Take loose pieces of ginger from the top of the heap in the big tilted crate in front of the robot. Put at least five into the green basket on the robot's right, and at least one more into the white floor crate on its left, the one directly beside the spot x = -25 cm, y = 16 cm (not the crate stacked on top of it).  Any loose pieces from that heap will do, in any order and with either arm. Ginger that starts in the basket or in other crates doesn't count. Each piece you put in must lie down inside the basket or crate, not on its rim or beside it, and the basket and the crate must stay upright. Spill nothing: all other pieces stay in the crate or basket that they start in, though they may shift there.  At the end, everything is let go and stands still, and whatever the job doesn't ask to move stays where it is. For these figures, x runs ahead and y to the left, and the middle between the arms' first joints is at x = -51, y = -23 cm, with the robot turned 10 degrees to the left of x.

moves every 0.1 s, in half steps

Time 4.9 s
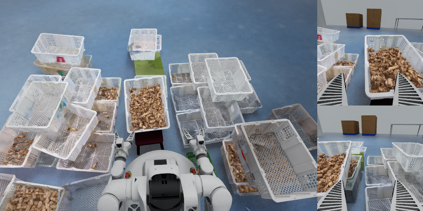C557 R560777380492536593600499509119e556757218 L439777374495535593600497507119e441757211

R483506513496494500460 L506504506498504500460
R467510524492488500460 L511506515496508500460
R450506537492482498460 L521510525494514500460
R443504545492480498473 L530510532494518498473
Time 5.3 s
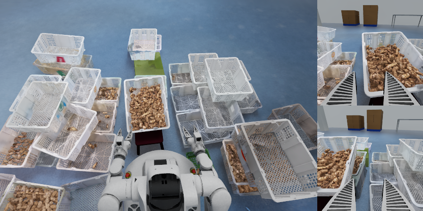C557 R553781384485542590598499518060e559766228 L441780376500539592600499501059e438762217

R441506547490478499481 L536510536492522498482
R443508547490478499500 L538512538492524498500
R447506549490480497500 L536510540490520497500
R445508547490480497500 L534510536486516497500
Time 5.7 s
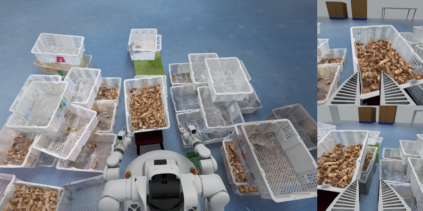C557 R542784392472549583595500532047e566777252 L446784383512546588599497488048e430770232

R441506547490480497500 L530506532482510499500
R443508547490480497500 L524506527486506499500
R472504530492488498500 L519496521486502501500
R482506535488498493500e601484620 L517500517478500501500e344440607
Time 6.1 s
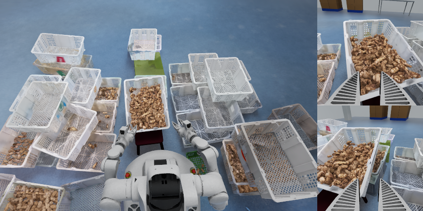C557 R531786398463553576591503542047e576780270 L451785387516553584599495484048e421773248

R467512542482500493500e584474643 L513506517468498504500e327422648
R455516553477506491500e544474667 L511510519460498506500e255320676
R450516561475510491500e512472673 L503510520452496507500e226220700
R452516569472512492500e661376694 L487526515441492509500e238136725
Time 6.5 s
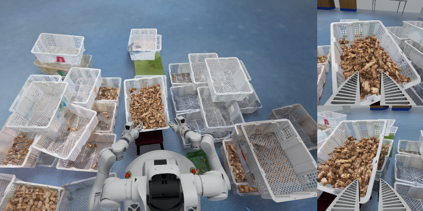C557 R519789402461560570590507544047e585775289 L464781393525553581597493475048e402762262

R471506556479512491500e706328674 L444546499439482512500e291154688
R522520567477524485500e702270684 L398568500431470518500e349168684
R562516568485528483500e639302632 L364568502441464523500e404228631
R578498567493526488500e585358581 L347538515461462522500e450304571
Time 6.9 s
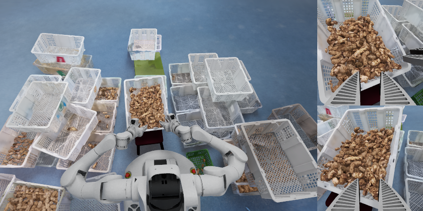C557 R510794404465570562591509542047e607752314 L465790391521574563597490480048e381728287

R555488579492526492500e545356595 L390500538477472517500e482358565
R498482576490518493500 L476498533480492507500
R459468584488514497500e460360634 L503482546480496503500e516398605
R449462591488516495500e432380628 L505474554478496503500e528392610
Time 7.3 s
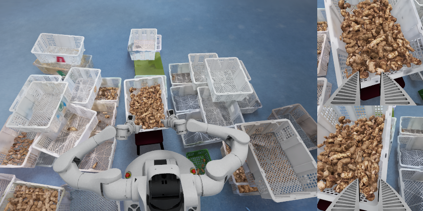C557 R510800410475580554595509530047e608731331 L458797392513586550599493488048e381709301

R443460593490514495500e413406611 L507474552476496503500e538396608
R437466578490510497500 L509474553474496502500e548402607
R439492555484508497500 L509474551474498502500e554414597
R441508543482506497500 L511472547480500503500e553434581
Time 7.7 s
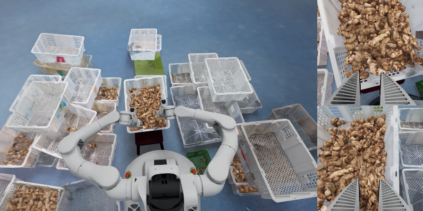C557 R499798424481586547597509521047e591720347 L459798398509594533599493491048e388696318

R462502528492504498500e442462533 L512478529490500501500
R471506522492504498500e450458527 L513492511490500499500
R470502530490506499500 L510506499486500499500
R470504530490504499500 L508510498486500499500e532468532
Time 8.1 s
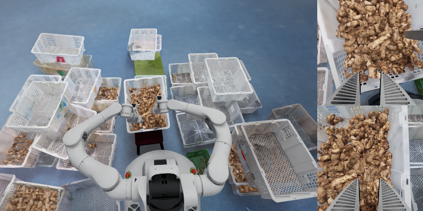C557 R493800428484590541598510517047e579714353 L459798400508597525599493492048e394692325

R479510515492502498500 L508506498488500499500e529462526
R485512511492502498500e463470512 L511486511
R492514508492502500500e469464510 L512492503496500498500
R491496518498502500500 L508502494492500498500e519474513
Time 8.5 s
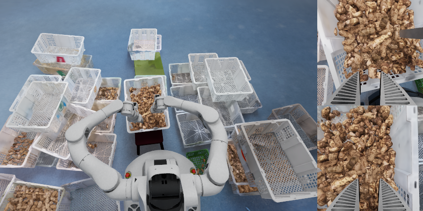C557 R491804430486592536598509515047e572711355 L459799401508598520600493493048e398687329

R493500512498502500500 L508504494494500498500e521468513
R496508506496502500500 L512488505498500498500
R496512504494502500500e476480505 L510490503
R496514500494502498500e474480504 L508500498496500498500
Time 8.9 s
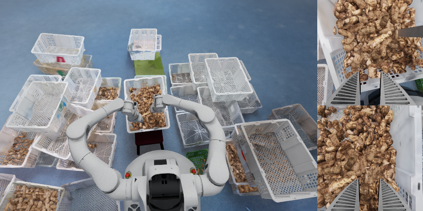C557 R491807431487594533599509513047e568710355 L460799401508598519600493493048e401683330

R491496512498502500500 L508502494494500498500e523470511
R494498506 L508502492e521470509
L512482509
R500502496 L510490503
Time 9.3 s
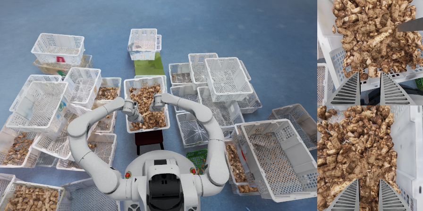C557 R490806432487594533599509512047e565709356 L460800401508598517599493493048e403680332

L508498496
L508498496
L504498498
hold
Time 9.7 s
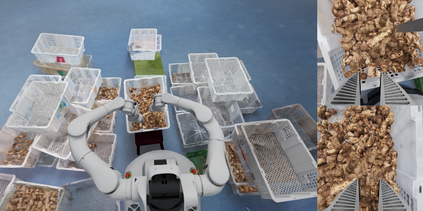C557 R490806432487594532599509512047e565709356 L460799401509598517599492493048e404680332

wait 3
R498516504 L504516502
R498530508 L506534506
R499540512 L504546508
R499542512 L497548512e523508519
